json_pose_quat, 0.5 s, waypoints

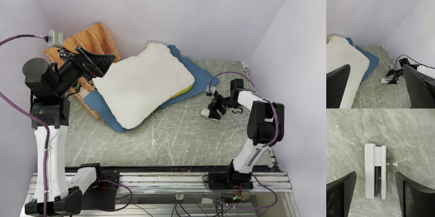R 362 -262 47, 26 59 -77, 90 -43 -2, 67. L 287 213 505, 84 -53 12, -51 -70 50, 91. Camera -182 40 963, 52 -3 -85, -1 -100 4
{"right": {"position": [0.362, -0.262, 0.047], "rotation": [0.190, -0.796, -0.500, -0.283], "gripper": 0.067}, "left": {"position": [0.287, 0.213, 0.505], "rotation": [0.390, 0.663, -0.012, 0.639], "gripper": 0.091}}

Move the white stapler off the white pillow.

{"right": {"position": [0.362, -0.260, 0.023], "rotation": [0.186, -0.799, -0.495, -0.285], "gripper": 0.066}}
